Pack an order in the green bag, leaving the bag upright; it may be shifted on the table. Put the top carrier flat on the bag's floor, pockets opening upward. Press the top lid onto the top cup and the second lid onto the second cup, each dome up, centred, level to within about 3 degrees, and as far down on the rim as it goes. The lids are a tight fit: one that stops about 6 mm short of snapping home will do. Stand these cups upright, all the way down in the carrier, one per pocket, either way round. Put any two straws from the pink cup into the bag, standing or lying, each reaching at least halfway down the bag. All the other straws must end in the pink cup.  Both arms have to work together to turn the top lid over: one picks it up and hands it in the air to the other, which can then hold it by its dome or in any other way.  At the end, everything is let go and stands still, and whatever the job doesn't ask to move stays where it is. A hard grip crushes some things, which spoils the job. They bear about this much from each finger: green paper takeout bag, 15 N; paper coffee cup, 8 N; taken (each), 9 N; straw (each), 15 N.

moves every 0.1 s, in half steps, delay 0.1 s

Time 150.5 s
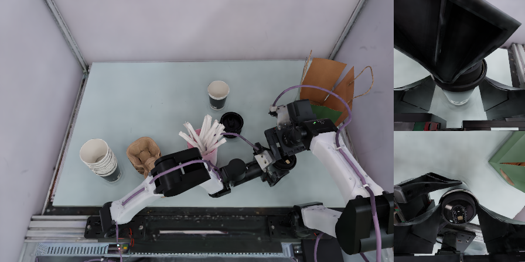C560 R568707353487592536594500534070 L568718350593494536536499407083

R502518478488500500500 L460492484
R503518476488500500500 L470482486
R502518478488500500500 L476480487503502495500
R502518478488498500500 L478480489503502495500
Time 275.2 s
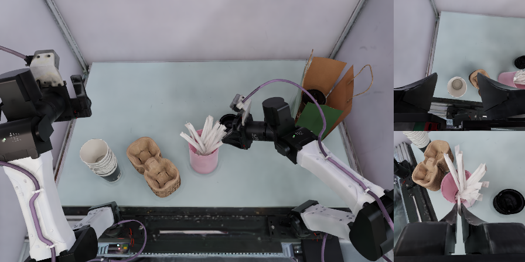C560 R516683356415542531543523587005 L413637358493553584600499509083

R534408491503492505500
R535406489504492503500
R533398486504492503500
R530396483504490503500
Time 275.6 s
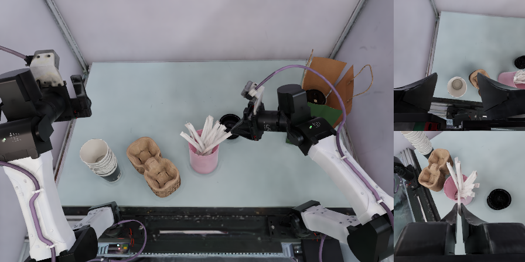C560 R522669356415541533544523587005 L413637358493553584600499509083

R529392485502490502500
R527392487500490502500
R527392489496490501500
R527390487496490501500
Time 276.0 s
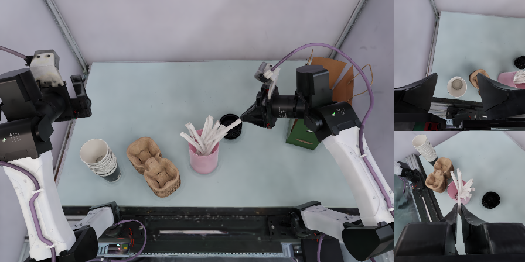C560 R527650356415540534544520588005 L413637358493553584600499509083

R530388502496498499500
R534390515498504498500
R536420536499514496500
R539450552499524494500
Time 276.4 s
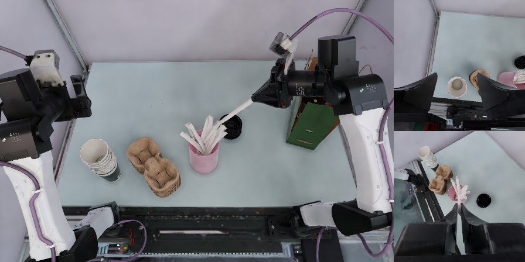C560 R532630359416539537547517587005 L413637358493553584600499509083

R536480556498526491500
R541482569502534490500
R548474579506538491500
R546474574507538493500
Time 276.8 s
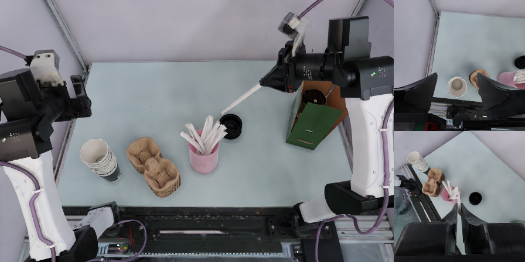C560 R538625366423543547557515581005 L413637358493553584600499509083

R552472578509540496500
R555472580509544496500
R551472573509538498500
R556474576511542498500
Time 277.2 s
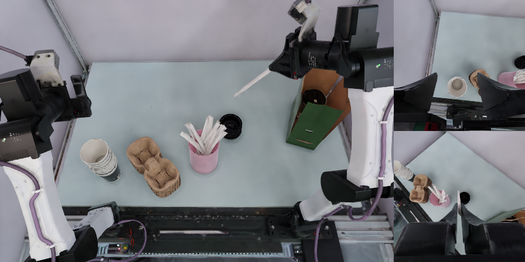C560 R544621376435544562572509569005 L413637358493553584600499509083

R564478578511544498500
R556478568511540498500
R562470578515542499500
R567468583516546499500
